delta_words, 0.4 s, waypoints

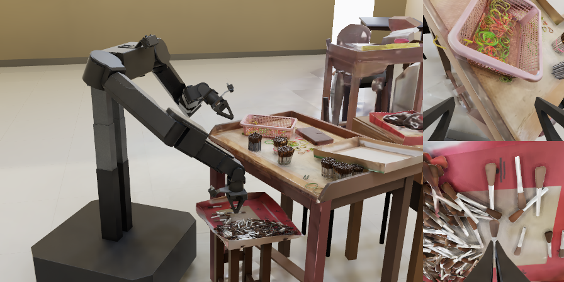R 94 884 1651, 2 100 -1, -20 1 98, 2. L 85 630 2046, 72 63 -30, -5 -37 -93, 99. Camera 695, 0 34 94, 100 0 0

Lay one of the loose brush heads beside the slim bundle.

R right 6 up 9 away 4 tipaway 1 ccw 1 tipright 1 close 2 L close 1
